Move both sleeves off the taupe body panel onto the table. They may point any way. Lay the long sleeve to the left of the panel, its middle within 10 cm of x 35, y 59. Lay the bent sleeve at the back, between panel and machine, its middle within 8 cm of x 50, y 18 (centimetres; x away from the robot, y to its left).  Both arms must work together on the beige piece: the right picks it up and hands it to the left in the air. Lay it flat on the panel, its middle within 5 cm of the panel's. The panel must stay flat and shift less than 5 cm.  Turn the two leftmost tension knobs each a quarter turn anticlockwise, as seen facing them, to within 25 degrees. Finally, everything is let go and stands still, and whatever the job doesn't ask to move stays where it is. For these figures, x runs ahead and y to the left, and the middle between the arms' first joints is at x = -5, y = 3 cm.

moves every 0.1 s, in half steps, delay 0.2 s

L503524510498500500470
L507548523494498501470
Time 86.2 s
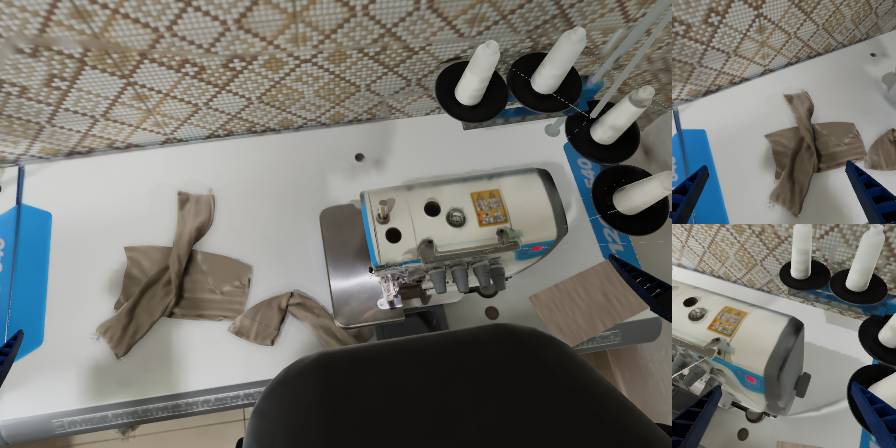C570 R597633293457559568584500554101e613608185 L398631267520557579597502474101e411623166

L516578538492498501482e498490496
L521598547490500501500e492492501
L525620547484500500500
L528620555484500500500
L537616561482504502500
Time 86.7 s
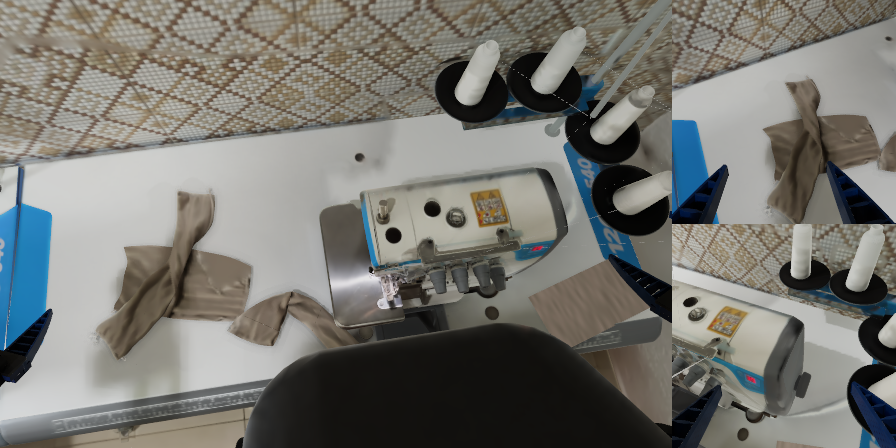C570 R597633293457559568584500554101e613608185 L400649275517563576597502476072e410624167

L543614561479508504500
L553606564475512507500
L561602565471516509500
L567590564469520509500
L569584562467520508500
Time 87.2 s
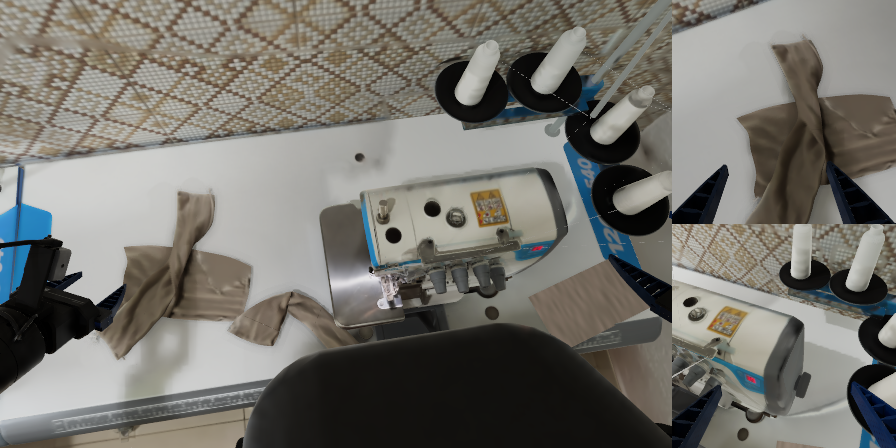C570 R597633293457559568584500554101e613608185 L409679290517578561596500472072e403630184

L554562552475518509500
L543546543481514508500
L524524523490506503500e496496552
L511506509e492490517
hold
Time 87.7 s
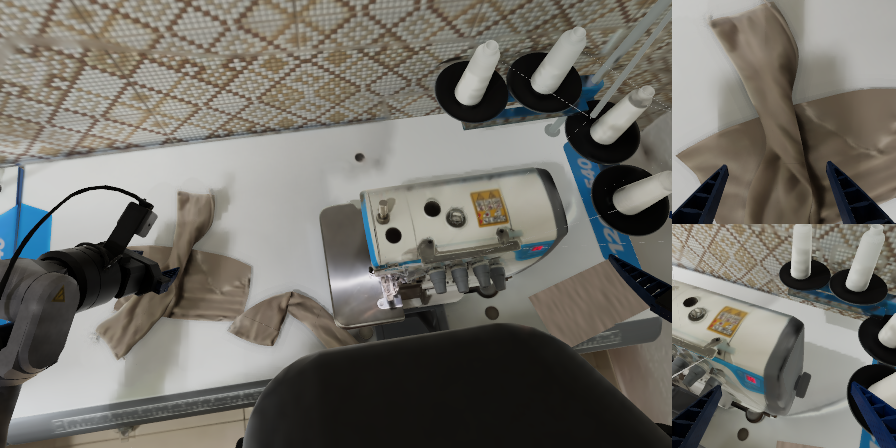C570 R597633293457559568584500554101e613608185 L422696302518590539591499459072e400634212

hold
hold
L499520510498504502500
L498540520494508503500
L500548522494506503500
L500546520496504502500
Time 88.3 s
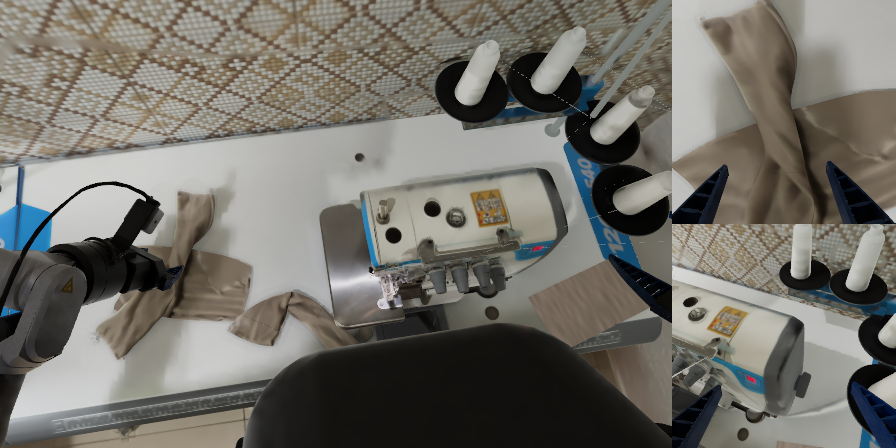C570 R597633293457559568584500554101e613608185 L422698303518591537591499458072e400633214

L503542510e504500519
L504536504e501500510
L500528498
L500520500
L502510500
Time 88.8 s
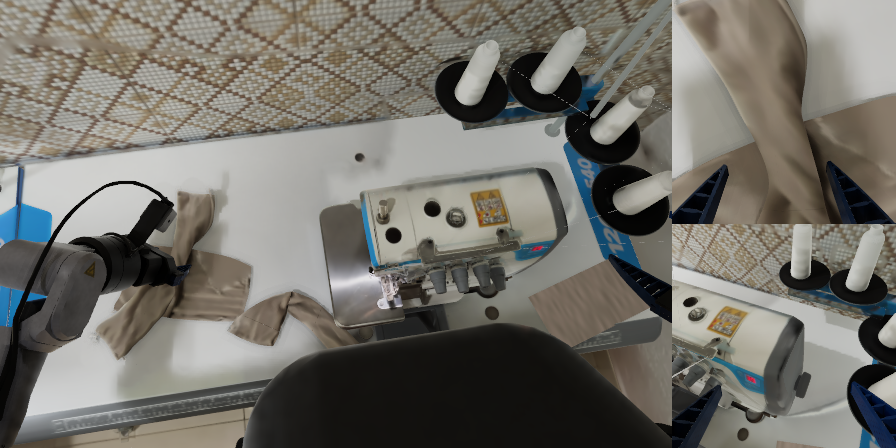C570 R597633293457559568584500554101e613608185 L422709306518593533589499455072e402635221

L502508496
L502506496
L502506496
L502506496
L502506496
L503506494
L503506494
L502506496
L502506496
L502506496
L503506494
L503506494
L503504494
L503502494
L501502494498502500481
L501502494498502500481
